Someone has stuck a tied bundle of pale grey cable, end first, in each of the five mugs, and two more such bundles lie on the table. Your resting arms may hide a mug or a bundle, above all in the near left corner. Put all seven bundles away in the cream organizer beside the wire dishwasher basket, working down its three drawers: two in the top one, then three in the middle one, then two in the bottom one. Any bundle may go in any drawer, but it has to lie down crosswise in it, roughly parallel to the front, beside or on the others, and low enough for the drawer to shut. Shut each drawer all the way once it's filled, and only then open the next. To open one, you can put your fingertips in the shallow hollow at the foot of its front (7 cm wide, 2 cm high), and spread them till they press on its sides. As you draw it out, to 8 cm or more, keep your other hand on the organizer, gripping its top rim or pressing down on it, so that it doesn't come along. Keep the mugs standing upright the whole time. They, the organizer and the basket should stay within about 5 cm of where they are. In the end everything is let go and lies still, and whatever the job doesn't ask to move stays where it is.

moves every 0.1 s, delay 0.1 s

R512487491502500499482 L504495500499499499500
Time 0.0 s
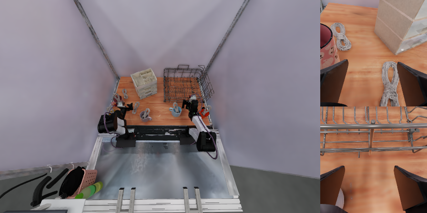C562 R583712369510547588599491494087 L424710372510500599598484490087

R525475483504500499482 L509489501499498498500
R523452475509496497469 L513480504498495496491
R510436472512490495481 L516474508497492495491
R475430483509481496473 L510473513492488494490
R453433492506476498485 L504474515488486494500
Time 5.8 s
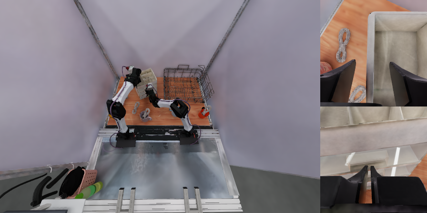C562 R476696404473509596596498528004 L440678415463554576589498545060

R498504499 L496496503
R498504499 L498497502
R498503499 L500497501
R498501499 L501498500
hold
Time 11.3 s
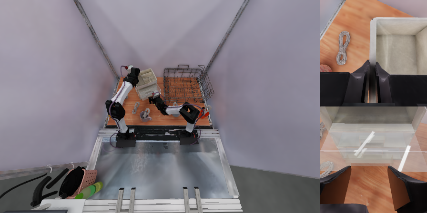C562 R487699381456512589589498545064 L439676416464552577590497544008

R504494500501502501500 L500504500
R503493500 L500504500
R501492501 L500504500
R500493501 L500504500
R499495501 L500504500
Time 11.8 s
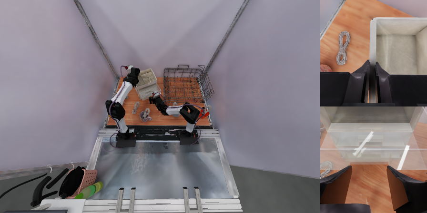C562 R488698381457512590590498543062 L439676416464552577590497544008

R499496500 L500504500
R498496500 L500503500
R499496500 L499503500
R499497501 L500503500
R498498501 L500503500
R498499500 L500503500
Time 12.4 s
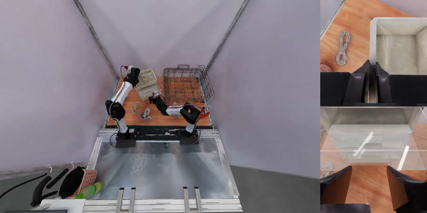C562 R488697381458511590590498543061 L439676416464552577590497544008

R498499500 L499503500
R498499500 L500503500
R498499500 L500503500
R498499500 L500503500
R498499500 L500503500
R498499500 L500503500
R498499500 L500503500
R498499501 L500503500
R503498492 L500496500499500500524
R508497483 L500488499499500500524
R511491476 L502472495501500500531
R515487472 L504445491506500499512
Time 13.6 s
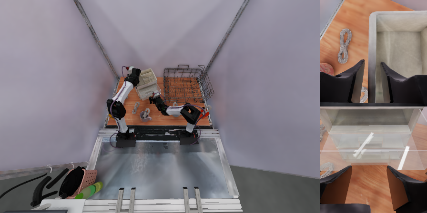C562 R488696379457511590590498543061 L438681416462556574589502545031

R512493480 L506417487512500499512
R511506489498502497500 L508407484514500499505
R509521495496502494500 L507423463509506497508
R508528497495502493500 L506443443502511495505
R507527496495501493500 L503474423493517493508
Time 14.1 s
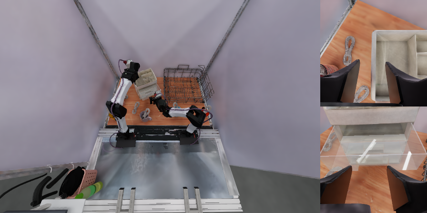C562 R490686374456504590590502544061 L439662413462551577590500544048

R506527496496501493500 L503484412491522489505
R505524497496501494500 L506504418490525487509
R503516498497501496500 L508523431489525486506
R500509499 L508543453489523487508
R499506500 L510556470490522488505
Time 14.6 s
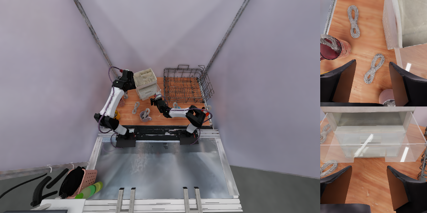C562 R492692373458510590591498542061 L437670384480570569597503525060

R499503500 L510557480494521488506
L509550485500521488500
L510541485505522489500
R500498500 L511535486509523489500
R500498500 L516533491509524491500
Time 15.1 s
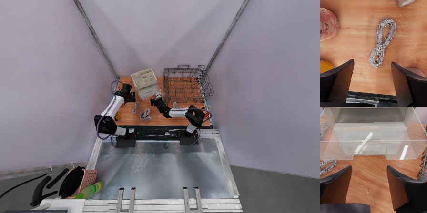C562 R492694373458511590591498542061 L434706368497588548600501506066

R500498500 L519534497508525493500
R500498500 L521525512508522496500
R500498500 L521518522507519498500
R500498500 L518504527508513498500
L516493524510509496500
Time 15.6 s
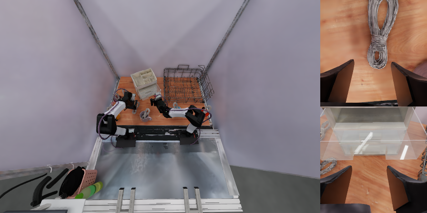C562 R492694373458511590591498542061 L435726361507591540599500485066

R500498500 L515482520511506495500
L515478518512505494500
R500498500 L515479515510504494500
L515480514510503494500
L513480512509503494500
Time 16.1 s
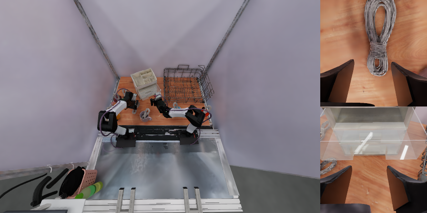C562 R492694373458511590591498542061 L436728364508591541598500480066

L509482511508502496500
L505487508505500497500
L502493505
L501497503
L500499502
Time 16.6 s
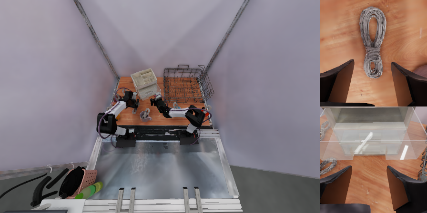C562 R492694373458511590591498542061 L439723366513587547597497477066

hold
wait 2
L499502499
L499502499
L499502499
L499502499
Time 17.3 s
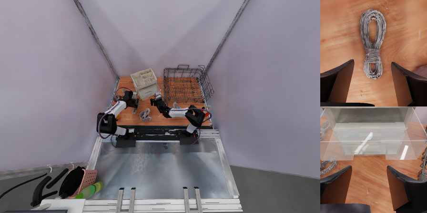C562 R492693373458511590591498542061 L439723367513587548597497478066

L499502499
L499502499
L499514498
L499527497499499500500
L499533497
L499537495
L499529497
L500521500
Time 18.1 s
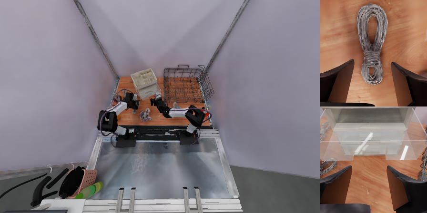C562 R492693373458511590591498542061 L439731366513588546598497478066

L499518500
L499518499
L499515497
L499512496
L499508496
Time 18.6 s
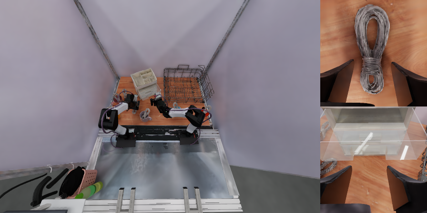C562 R492693373458511590591498542061 L439735367513587548598497479066

L499508495
L498508494499499501460
L498508493499499501460
L499508493499499501460
L499505495499500501471
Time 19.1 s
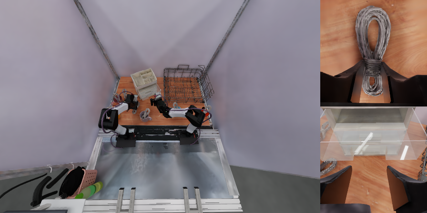C562 R492693373458511590591498542061 L439736368513586549598497479029

L500504494498500500472
L500503494498500500472
L500503495498500500472
L499486495
L499469494
L494451488496501500490
